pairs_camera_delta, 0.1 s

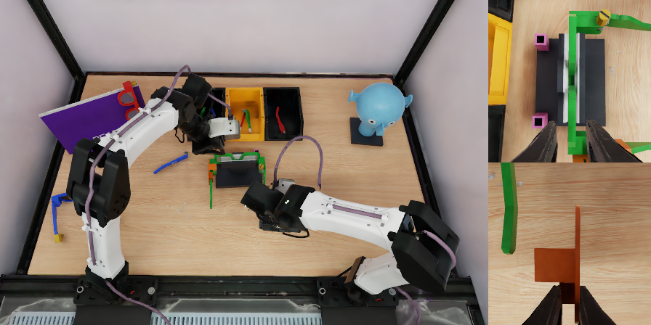R 88 149 940, 0 19 98, 100 7 -2, 12. L -64 -39 975, 49 42 77, 6 86 -51, 21. Camera 964, 1 -50 -87

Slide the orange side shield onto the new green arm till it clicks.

R: position x=-12 y=+2 z=-16 rotation rx=+1.1 ry=+2.9 rz=+3.0 grip=-12 | L: position x=-1 y=-2 z=-2 rotation rx=+0.4 ry=+0.0 rz=-0.1 grip=+1
